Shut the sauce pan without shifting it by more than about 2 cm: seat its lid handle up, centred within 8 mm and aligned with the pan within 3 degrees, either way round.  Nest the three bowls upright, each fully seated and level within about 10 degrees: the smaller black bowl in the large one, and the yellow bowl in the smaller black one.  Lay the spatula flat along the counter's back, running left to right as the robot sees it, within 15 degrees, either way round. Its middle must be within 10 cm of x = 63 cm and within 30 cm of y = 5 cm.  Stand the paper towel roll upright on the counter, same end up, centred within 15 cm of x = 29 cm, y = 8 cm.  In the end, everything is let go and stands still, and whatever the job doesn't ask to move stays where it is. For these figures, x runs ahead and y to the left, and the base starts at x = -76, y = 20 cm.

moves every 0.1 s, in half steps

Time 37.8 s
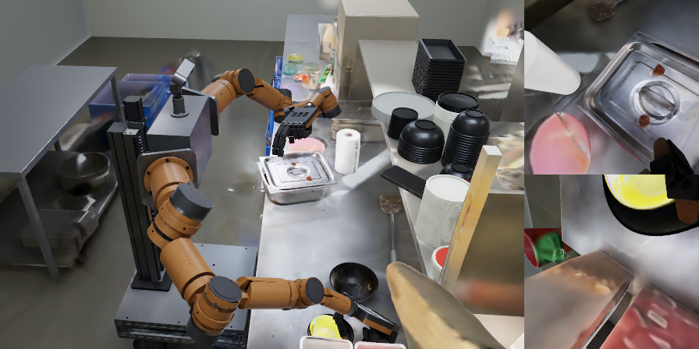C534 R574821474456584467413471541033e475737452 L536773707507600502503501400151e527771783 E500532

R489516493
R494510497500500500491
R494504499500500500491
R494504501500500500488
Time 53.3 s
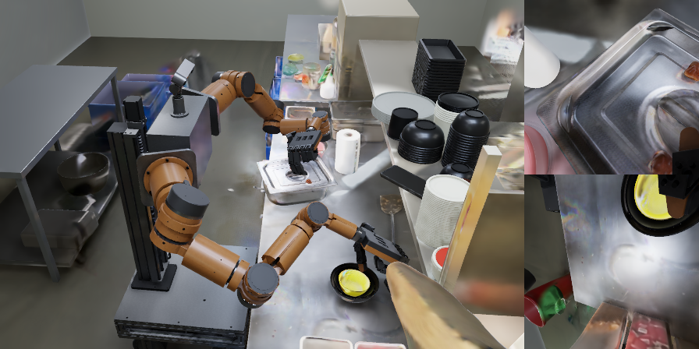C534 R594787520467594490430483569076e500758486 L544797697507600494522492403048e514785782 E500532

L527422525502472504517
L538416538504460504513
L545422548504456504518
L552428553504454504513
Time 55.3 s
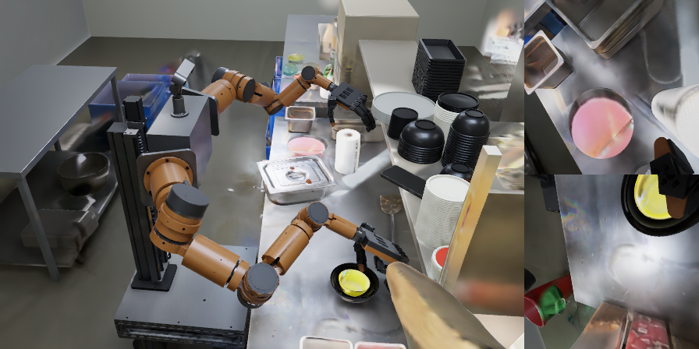C534 R594787520467594490430483569076e500758486 L603772758486599505599514498150e515772810 E500532

hold
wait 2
L500508500
L498516500
L498536500
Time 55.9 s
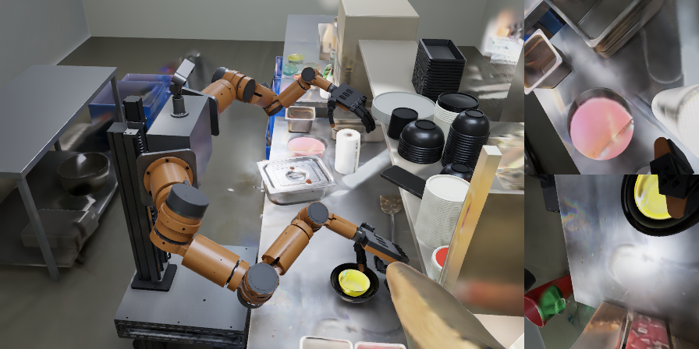C534 R594787520467594490430483569076e500758486 L603773758486599505599514498150e514773810 E500532

L500550502
L498560500500498500500
L498566498
L496562498
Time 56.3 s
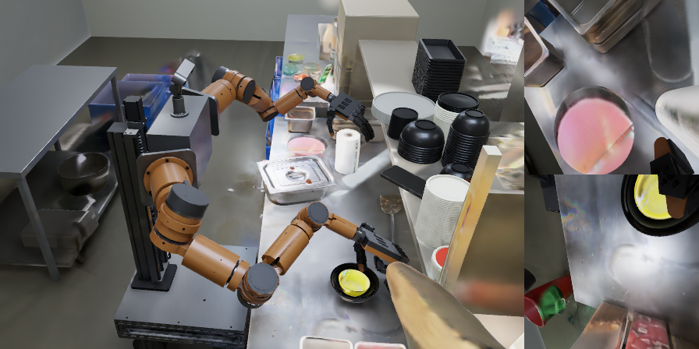C534 R594787520467594490430483569076e500758486 L603787759487599506599513499150e507781807 E500532

L496556500e472522497
L498538500e480512500
L498526500
L500512500
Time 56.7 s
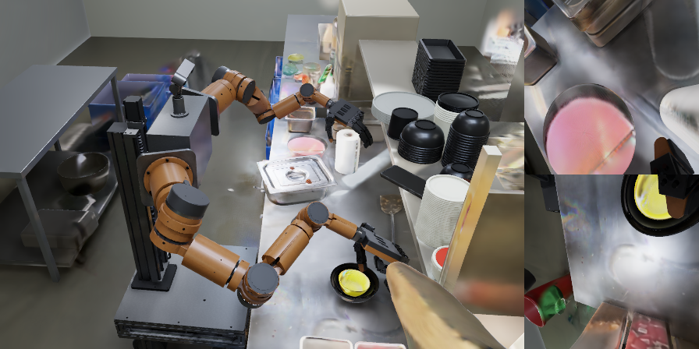C534 R594787520467594489430483569076e500758486 L603795759486599505599514499150e503784806 E500532

hold
hold
hold
L501500492500500500477
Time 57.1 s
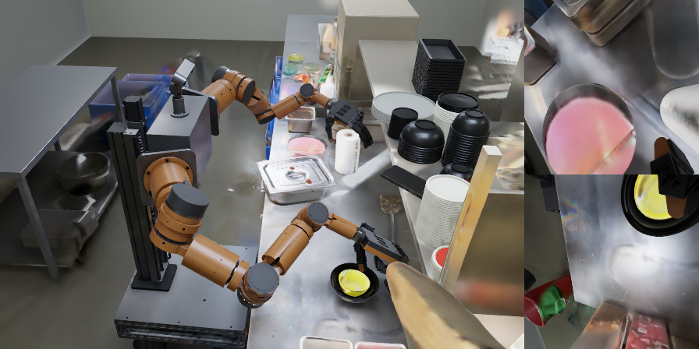C534 R594787520467594489430483569076e500758486 L603795759486599505599514499150e503784806 E500532

L504500483502500500477
L506502483502500500476
L506500483500500500477
L503500490500500500475
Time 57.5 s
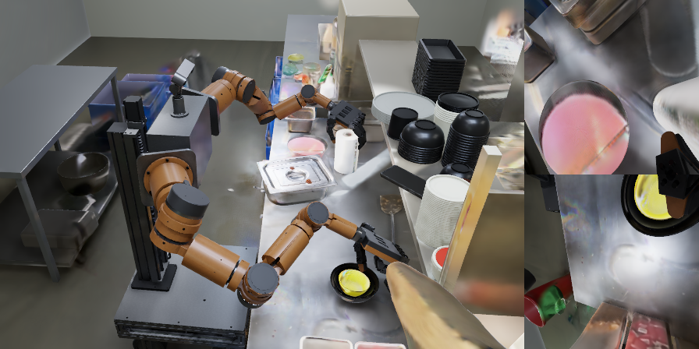C534 R594787520467594490430483569076e500758486 L604795755486599506599514499097e505784805 E500532

L500498496500500500476
L500498498500500500494
hold
L500492498
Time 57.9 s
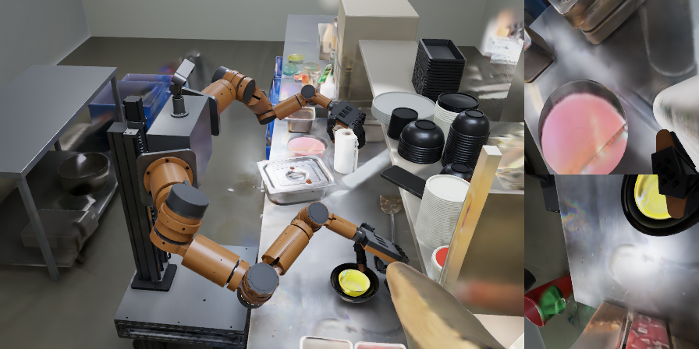C534 R593787520467594490430483569076e500758486 L604794754486599506599514499083e505784805 E500532

L500482496
L499466490
L499454486
L501464490
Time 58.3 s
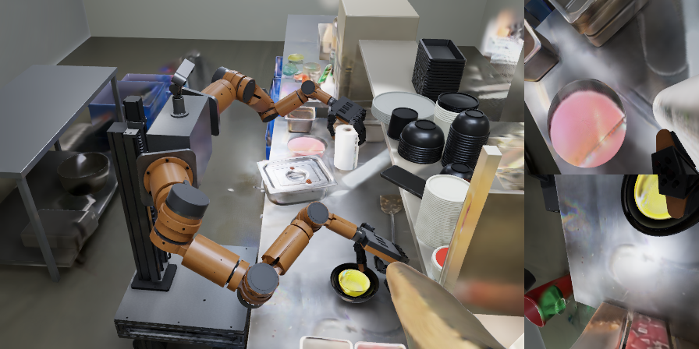C534 R594787520467594490430483569076e500758486 L603787752486599506599514499083e508781806 E500532

L501476494
L502488496
L502496500
hold
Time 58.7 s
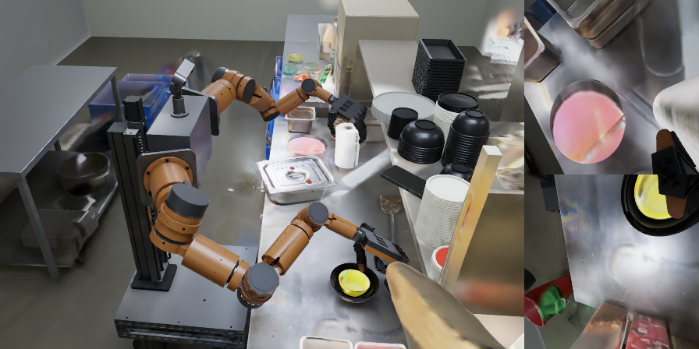C534 R593787520467594490430483569076e500758486 L604785752486599506599514499083e510780806 E500532

hold
L502500482500502500500
L504498465
L510496437500506500500
L515496410500512500500
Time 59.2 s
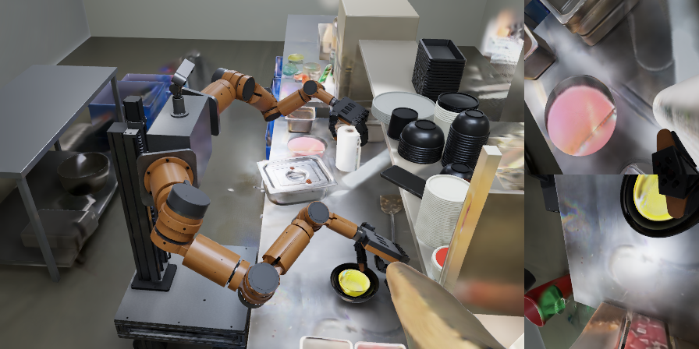C534 R594787520467594489429483569076e501758486 L604785744486599506599514497083e512779804 E500532

L518494394500512498500
L521494383498512498500
L518494380498514500500
L518492380500514500500
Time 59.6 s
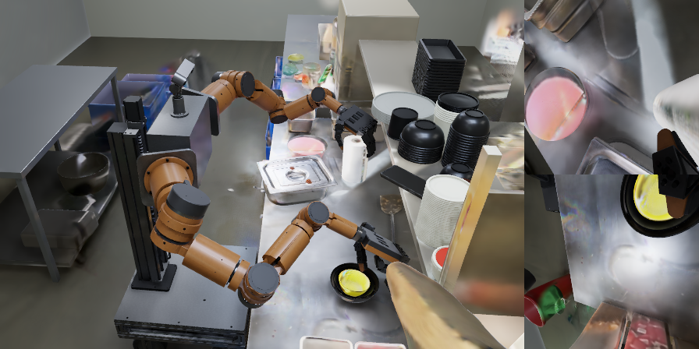C534 R594787520467594489429483569076e501758486 L609785717487599508598514486083e522775789 E500532

L516492382500514500500
L512492378500514500500
L504490379498512498500
L494492378498514500500
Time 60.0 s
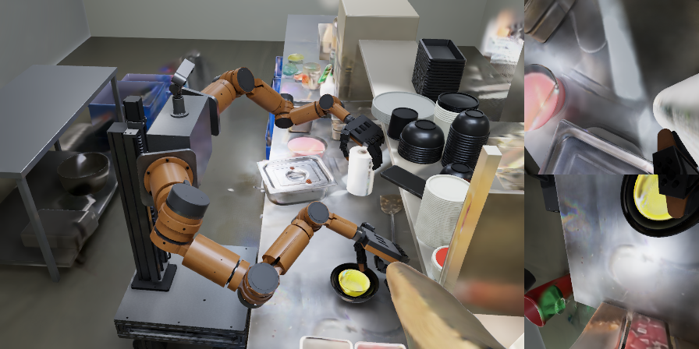C534 R594787520467594489429483569076e501758486 L611784691488599509596513476083e528772771 E500532

L480494381500514500500
L468494383498514500500
L455498390498514500500
L443498393500512500500
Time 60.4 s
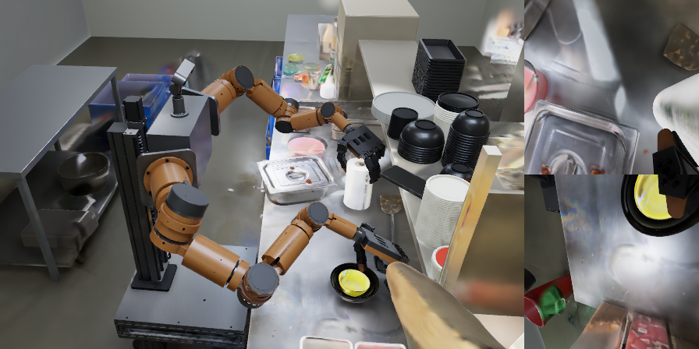C534 R594787520467594490430483569076e500758486 L604784665489599510593514467083e529769755 E500532

L434500400500512500500
L426498407500512500500
L424500409500510500500
L422500409500510500500
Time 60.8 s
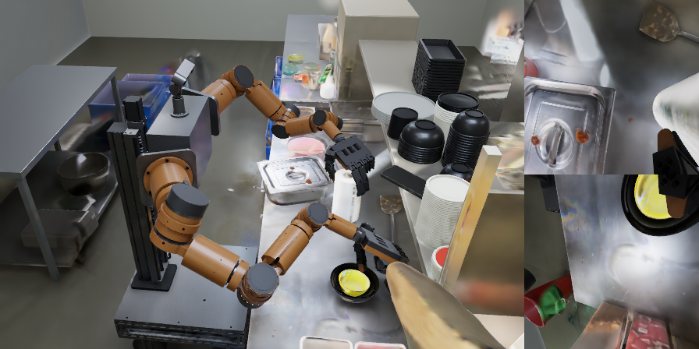C534 R593787520467594490430483569076e500758486 L590784647490599511591514460083e525770744 E500532

L425502417500512500500
L430502421500512500500
L448516441500508500500
L464528460
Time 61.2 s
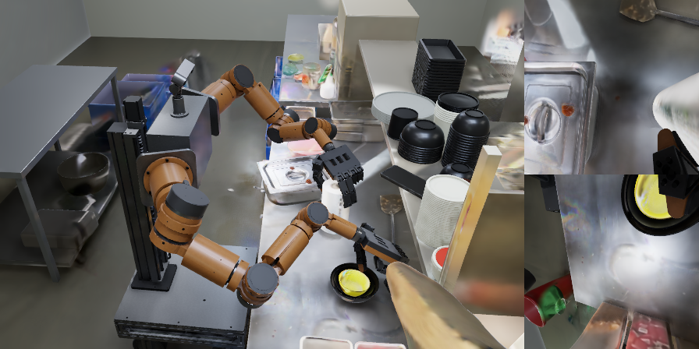C534 R593787519467594490430483569076e500758486 L575786630491599512587514453083e520771735 E500532

L482538480
L496538496
L498530500
L498520500
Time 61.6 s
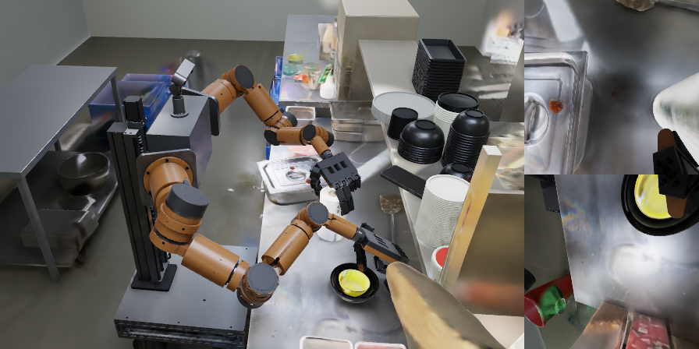C534 R593787519467594490430483569076e500758486 L573793628491599512587514453083e517774734 E500532

L500510500
hold
hold
hold
hold
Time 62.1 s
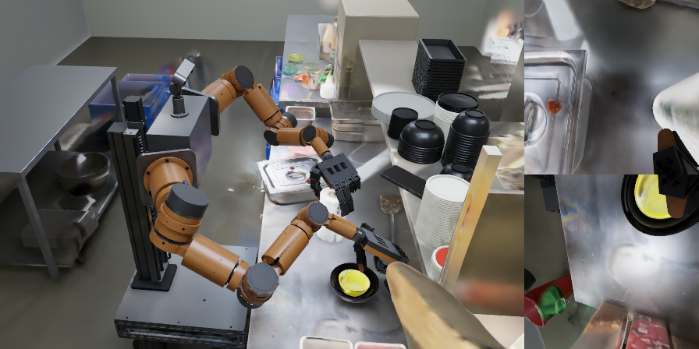C534 R593787519467594490430483569076e500758486 L573794628491599512587514453083e517774734 E500532

L500500502500502500524
L500500502500502500524
L501498508500500500531
L501498512500500500523
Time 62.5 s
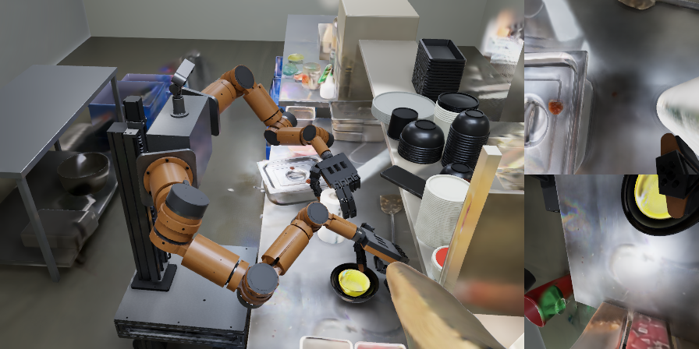C534 R593787519467594490430483569076e500758486 L573794629491599512587514452126e517774735 E500532

L503500514500500500528
L504498516500500500521
L501486510500500500506
L500476504
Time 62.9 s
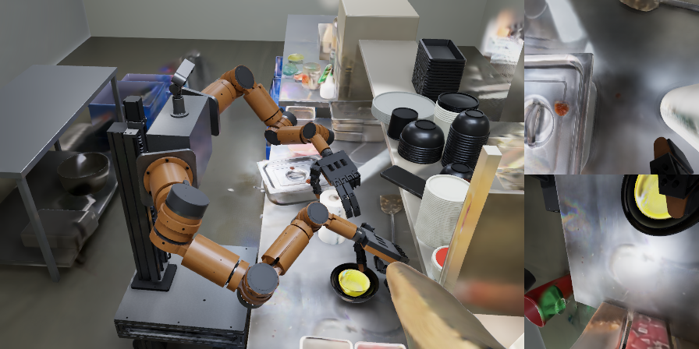C534 R593787519467594490430483569076e500758486 L574792632490599512587514453150e517775737 E500532

L502448502
L500424500
L500410500
L500402502
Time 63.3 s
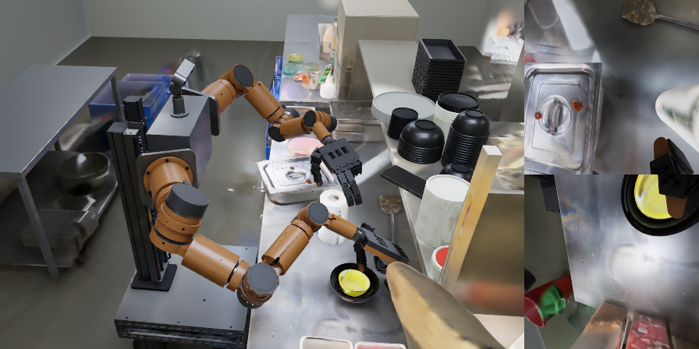C534 R593787519467594490430483569076e500758486 L573775632490599512587514453150e522767734 E500532

L485406514
L468412525
L461430532
L458444537
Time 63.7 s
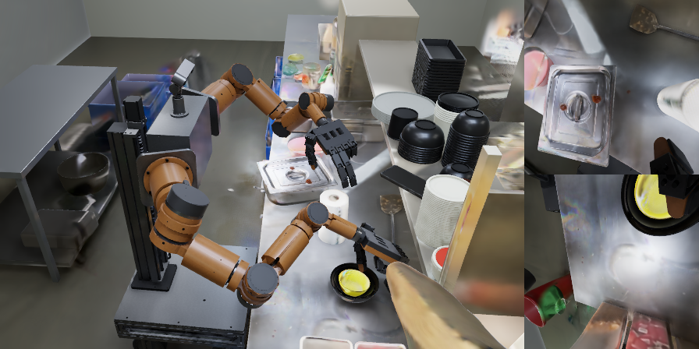C534 R593787519467594490430483569076e500758486 L566758638490599511587514453150e525762732 E500532

L469462527e492502485
L482478516e483508474
L488490505
hold
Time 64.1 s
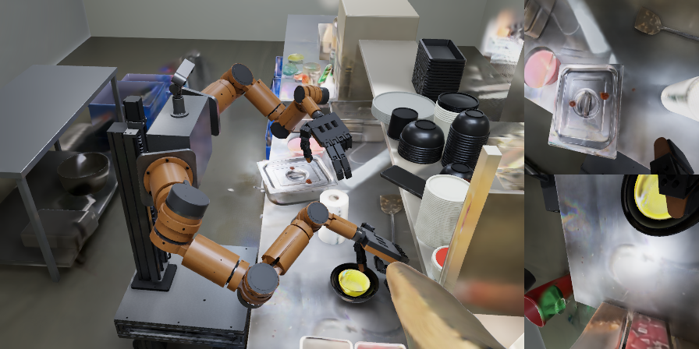C534 R594787520467594490430483569076e500758486 L562754641491599511587514453150e524762730 E500532

hold
hold
hold
hold
hold
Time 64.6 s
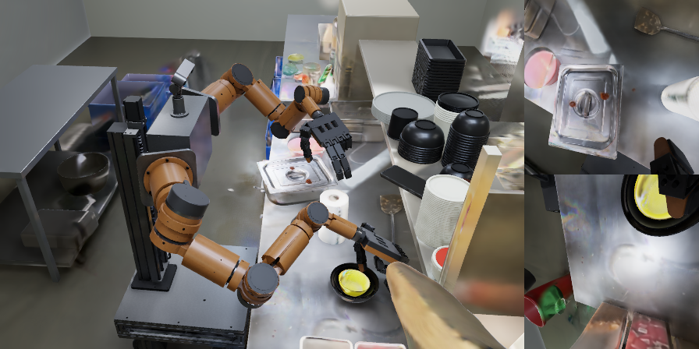C534 R594787520467594490430483569076e500758486 L562754641491599511587514453150e524762730 E500532

hold
hold
hold
hold
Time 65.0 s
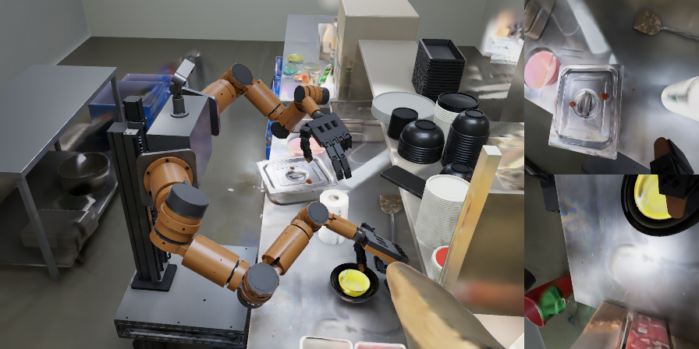C534 R594787520467594490430483569076e500758486 L562754641491599511587514453150e524762730 E500532

hold
hold
hold
hold
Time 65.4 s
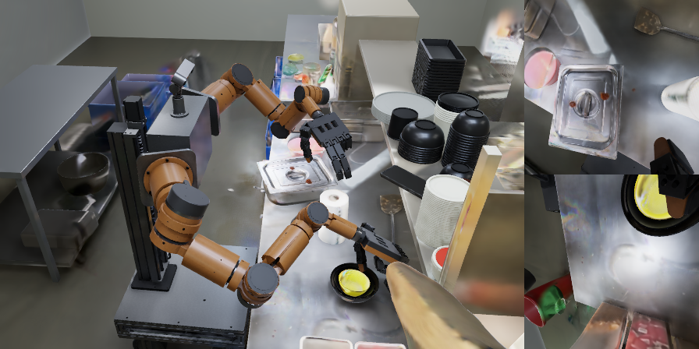C534 R594787520467594490430483569076e500758486 L562754641491599511587514453150e524762730 E500532

done
